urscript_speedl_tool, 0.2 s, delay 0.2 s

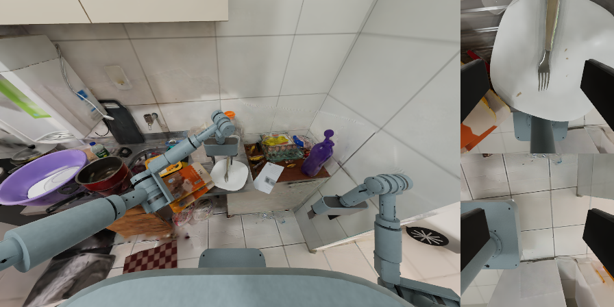R 416 645 204, -1 100 5, 100 1 -1, 88. L -47 554 460, 0 99 13, 100 0 1, 88. Base. Camera 680, -1 73 69, 100 1 0

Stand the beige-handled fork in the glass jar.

speedl(in_tool([0.000, 0.000, 0.000, 0.00, 0.00, 0.00]), a=5) # right
rq_move(1) # right
speedl(in_tool([0.000, 0.000, 0.000, 0.00, 0.00, 0.00]), a=5) # left
rq_move(1) # left
set_base([0.044, 0.018, -0.05])
